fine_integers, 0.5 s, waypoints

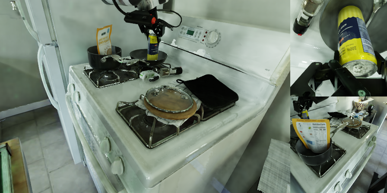R 780 262 167, 44 13 -89, -29 96 0, 58. Camera 222 -372 353, 54 65 -53, 79 -61 5
78040,26183,16663,-3951,26422,953,5769

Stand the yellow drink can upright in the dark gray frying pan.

78385,26309,15107,-3953,26301,988,1790
